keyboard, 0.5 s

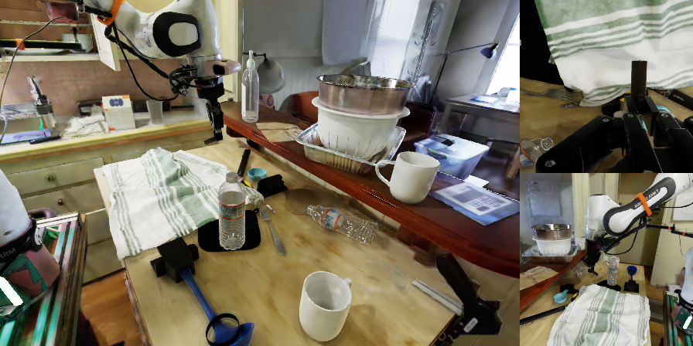R -111 272 745, 13 99 2, -32 3 95, 14. Camera 489, 2 46 89, 100 -4 0

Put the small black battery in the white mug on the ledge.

> d115 r43 s61 i2 e3 l6 x14
